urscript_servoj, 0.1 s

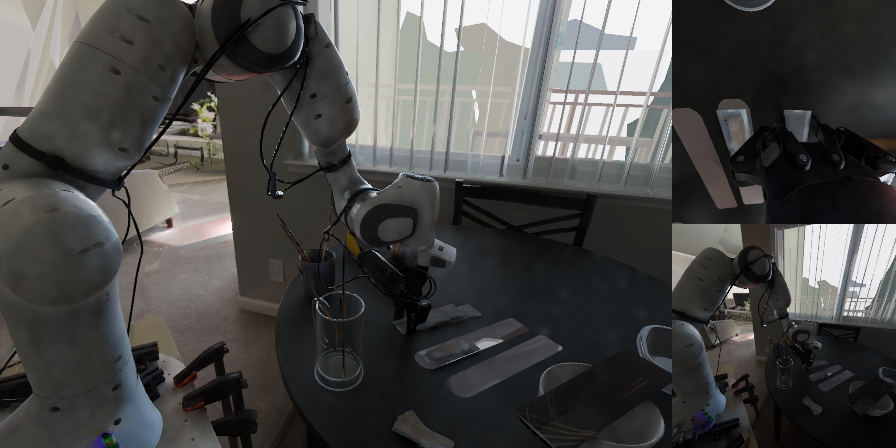R joints 13 39 -11 -117 17 154 1, 586 7 10, 0 0 -100, 20 98 0, 49. Camera 52 -504 562, 51 76 -39, 83 -56 1
servoj([0.2251, 0.6752, -0.1940, -2.0379, 0.3028, 2.6883, 0.0130])
rq_move(115)

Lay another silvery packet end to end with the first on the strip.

servoj([0.2252, 0.6693, -0.1959, -2.0416, 0.3018, 2.6863, 0.0120])
rq_move(231)
